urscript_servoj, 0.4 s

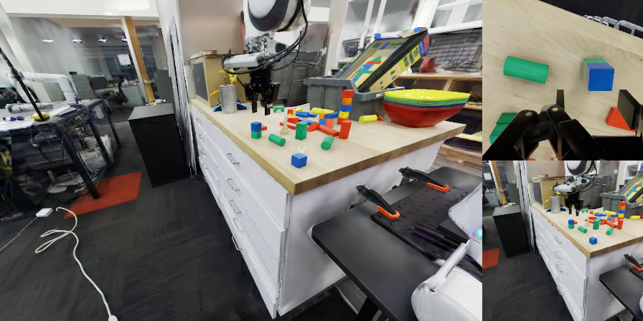R joints 11 13 11 -118 -5 132 96, 544 214 103, 1 -1 -100, 95 30 1, 57. Camera -9 534 249, 81 -34 -47, -41 -91 -6
servoj([0.1874, 0.2289, 0.1973, -2.0604, -0.0857, 2.2974, 1.6797])
rq_move(88)

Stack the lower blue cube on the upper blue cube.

servoj([0.1956, 0.3176, 0.1986, -1.9895, -0.0983, 2.3038, 1.6955])
rq_move(90)
